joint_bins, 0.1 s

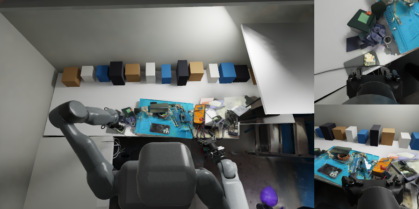R joints 42 -61 -106 139 42 -19 -18, 295 -324 206, 79 24 -57, 28 -96 -2, 89. L joints -62 -64 144 -108 -128 23 -6, 368 286 93, 2 2 -100, -50 -87 -3, 59. Camera 26 -20 1382, 39 0 -92, -2 -100 -1

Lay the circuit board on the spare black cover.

128 128 128 128 128 128 128 255 128 128 128 128 128 128 128 170
